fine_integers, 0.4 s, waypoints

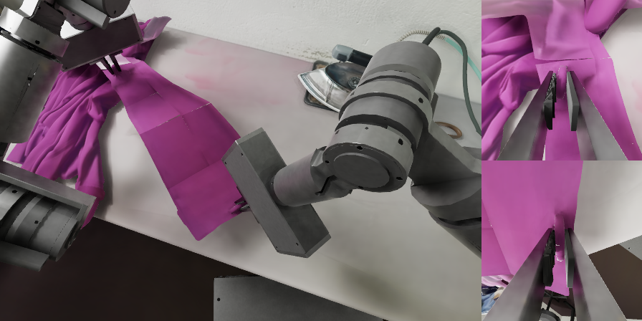R 343 165 103, 12 27 -96, -83 -50 -25, 9. L 671 456 112, 30 17 -94, 49 -87 0, 10. Camera 239 182 551, 39 -3 -92, -3 -100 2
34268,16530,10277,-24865,13771,363,870,67119,45574,11194,-29103,-7656,-5096,992

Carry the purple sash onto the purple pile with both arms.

34033,18889,5772,-24098,14404,266,0,68866,45671,7971,-29446,-6769,-5195,0
